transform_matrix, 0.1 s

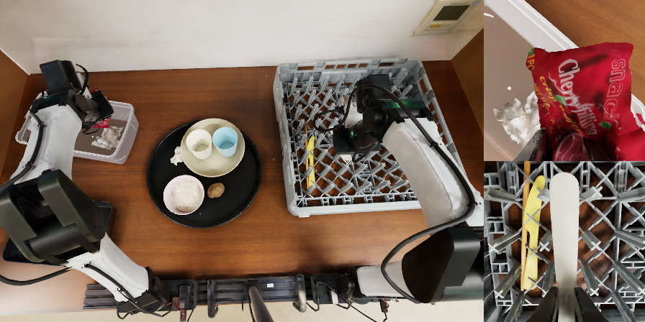R 348 -250 167, 21 -1 -98, -1 -100 1, 12. L 486 423 157, 49 24 -84, 50 -87 5, 25. Camera 69 27 794, 37 -1 -93, -4 -100 0
right matrix: 0.978 -0.011 0.208 0.348 -0.008 -1.000 -0.011 -0.250 0.208 0.009 -0.978 0.167; gripper: 0.012
left matrix: 0.716 0.498 0.490 0.486 0.440 -0.866 0.237 0.423 0.543 0.046 -0.839 0.157; gripper: 0.025

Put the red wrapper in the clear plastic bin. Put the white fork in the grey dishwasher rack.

right matrix: 0.977 0.001 0.215 0.348 0.003 -1.000 -0.009 -0.250 0.215 0.010 -0.977 0.169; gripper: 0.000
left matrix: 0.565 0.703 0.433 0.493 0.598 -0.710 0.372 0.472 0.568 0.049 -0.821 0.171; gripper: 0.018
